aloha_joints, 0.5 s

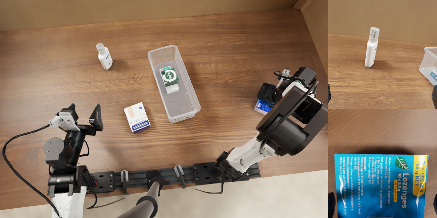R joints -47 103 56 -23 -5 -14, 271 -510 34, 31 -19 -93, -53 -85 0, 94. L joints 0 2 0 -4 12 -9, 241 214 175, 97 -21 -11, -19 -96 19, 95. Camera -39 -44 858, 35 -2 -94, -8 -100 -1
[0.006, 0.030, 0.000, -0.074, 0.216, -0.157, 1.00, -0.814, 1.789, 0.985, -0.396, -0.084, -0.249, 0.99]

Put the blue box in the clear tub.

[0.006, 0.030, 0.000, -0.074, 0.216, -0.157, 1.00, -0.812, 1.786, 0.947, -0.385, -0.080, -0.248, 1.00]
